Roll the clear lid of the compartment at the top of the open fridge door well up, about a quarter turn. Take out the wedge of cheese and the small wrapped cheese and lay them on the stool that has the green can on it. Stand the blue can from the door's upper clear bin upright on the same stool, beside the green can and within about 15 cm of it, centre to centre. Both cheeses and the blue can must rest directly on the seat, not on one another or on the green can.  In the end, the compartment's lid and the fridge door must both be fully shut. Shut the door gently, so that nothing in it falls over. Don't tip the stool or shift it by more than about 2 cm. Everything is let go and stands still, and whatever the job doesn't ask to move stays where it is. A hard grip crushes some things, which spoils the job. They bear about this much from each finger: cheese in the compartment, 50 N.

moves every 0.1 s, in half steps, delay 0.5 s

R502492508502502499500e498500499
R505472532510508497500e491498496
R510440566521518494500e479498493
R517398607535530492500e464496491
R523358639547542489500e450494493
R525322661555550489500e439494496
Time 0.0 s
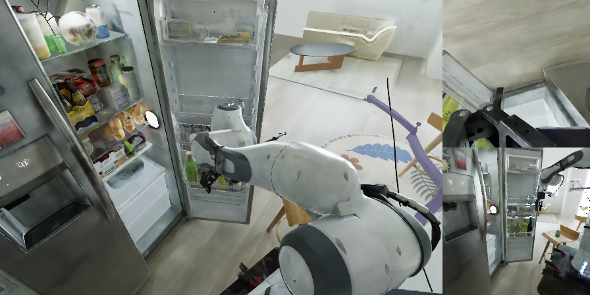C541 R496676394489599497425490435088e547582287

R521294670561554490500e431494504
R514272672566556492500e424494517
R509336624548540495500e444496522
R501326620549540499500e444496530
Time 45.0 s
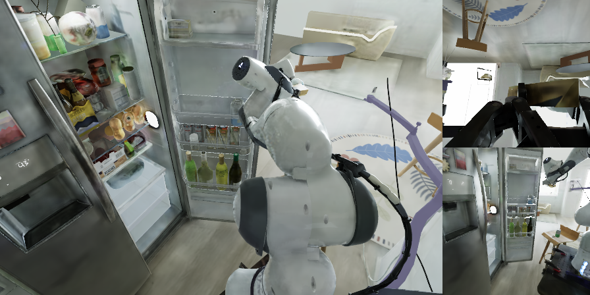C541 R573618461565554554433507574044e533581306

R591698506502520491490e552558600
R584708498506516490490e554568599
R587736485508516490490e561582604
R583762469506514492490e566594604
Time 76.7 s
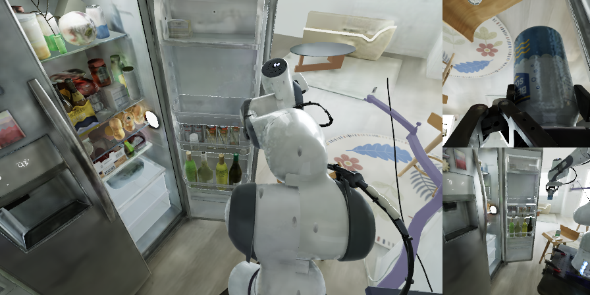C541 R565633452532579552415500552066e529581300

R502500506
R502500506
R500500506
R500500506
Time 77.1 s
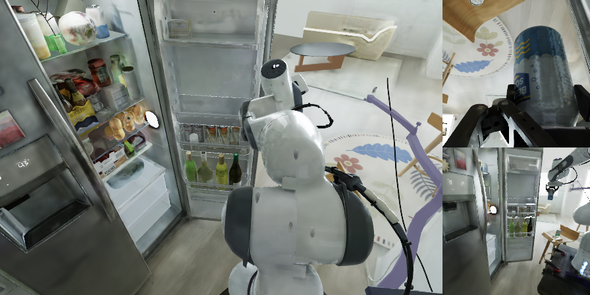C541 R564633450533579552415501552066e528581298

R500500506
R500500506
R499498504
R499498504
R501496504
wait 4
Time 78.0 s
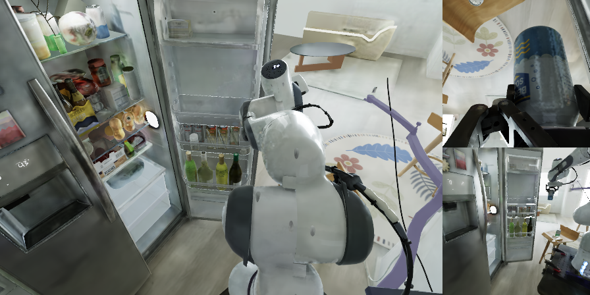C541 R565633451532579552415501552066e528581299

hold
R502504501e503500503
R512512513498504501490e511500518
R525526532498506501490e525502539
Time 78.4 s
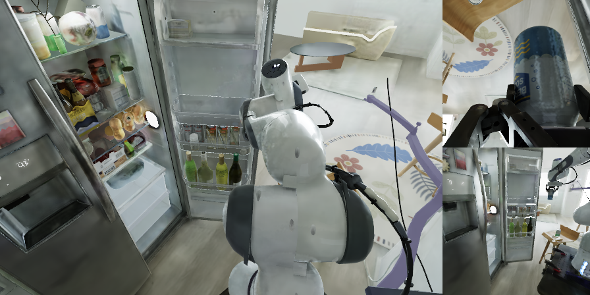C541 R565633451532579553415500552066e528581299

R544546554498510501490e543506567
R567566577499514498490e561514593
R583590600499518498490e578524618
R594612617502518499490e592538639
R598638631502520499490e600556653
R601660634504520501490e608578659
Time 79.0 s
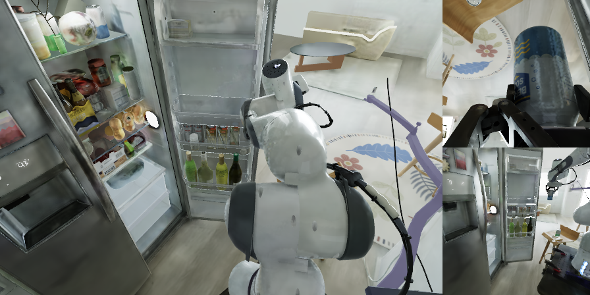C541 R566635453532579552415500553066e530581302

R605680633507520502490e612598660
R605700627509520502490e610618654
R602716615509520502490e606638645
R594730603511518501490e598654633
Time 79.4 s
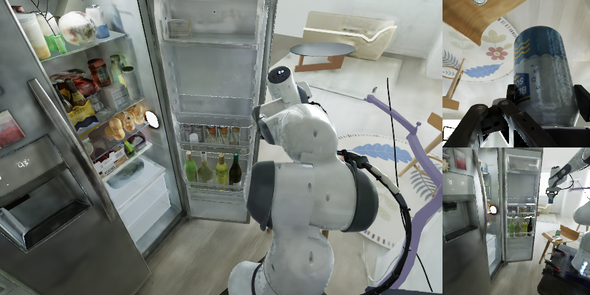C541 R578648464537580548420501560066e539584316

R584736587511518503490e588664619
R573738569511516503490e577670601
R560730552511514501490e564668584
R548714539511510501490e549660567
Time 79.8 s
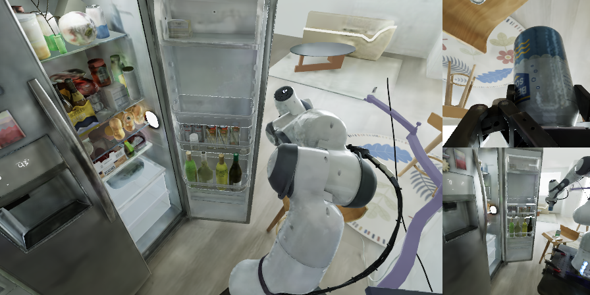C541 R594676479542580543428500569066e554596337

R535690528511508501490e537646552
R524658520510506499490e525626539
R515620517508504498490e516600527
R505576517508500498490e507568517
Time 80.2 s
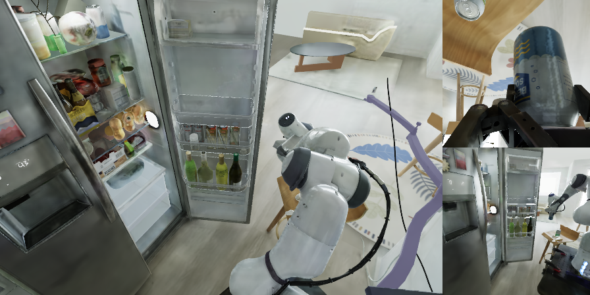C541 R607713487545580540435498576066e568618353

R495534520508498498490e501538510
R491504519508496498490
R488490518505496496490
R485488514505496496490
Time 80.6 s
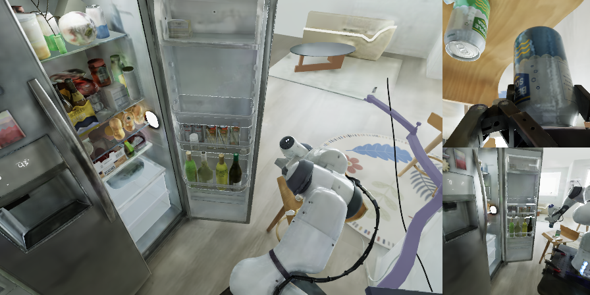C541 R614743488546580539441495580066e574638361

R483490513503496497490
R482494509503494497490
R481496507
R486498504
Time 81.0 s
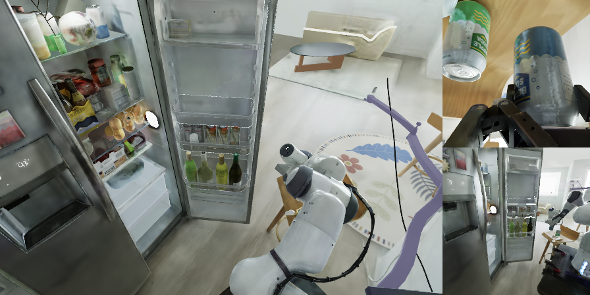C541 R616751488546579539442494581066e576645362

R492500500
R495502497
R499502496
R501502496
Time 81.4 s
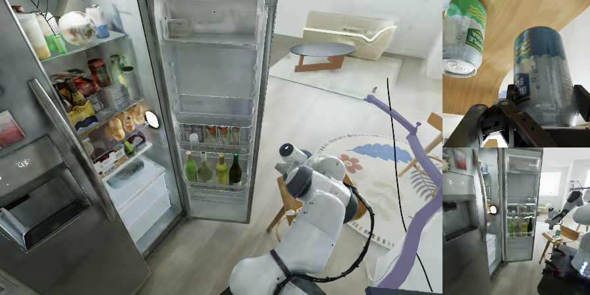C541 R616750490547578541441493581066e575645362

R501500496
R503500495
R503498497
R503498497
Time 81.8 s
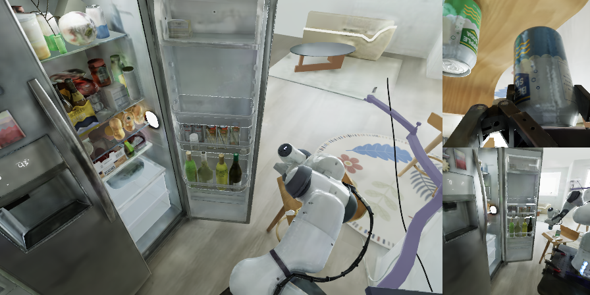C541 R614750491547578542440493580066e575645363

R503498497
R501498498
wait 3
R499522498
R499548498
R500572500
